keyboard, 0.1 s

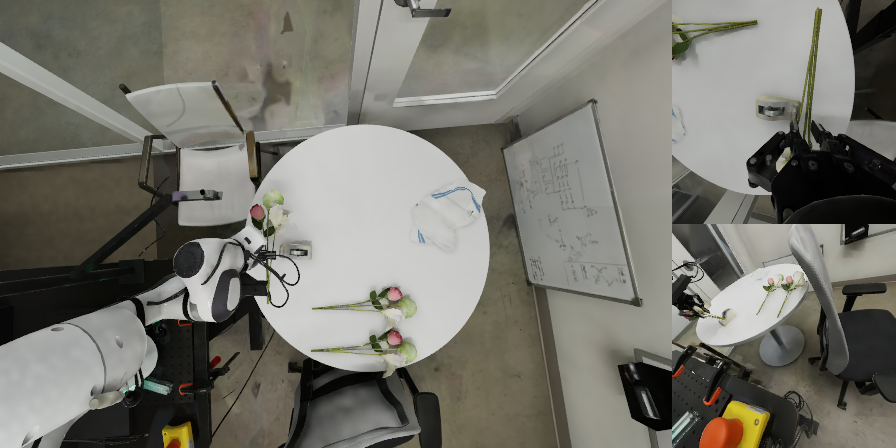R -219 845 -39, 20 98 -1, -98 20 0, 29. Camera 961, 0 100 7, 100 0 0

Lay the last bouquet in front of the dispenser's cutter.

> a7 f10 s1 x29
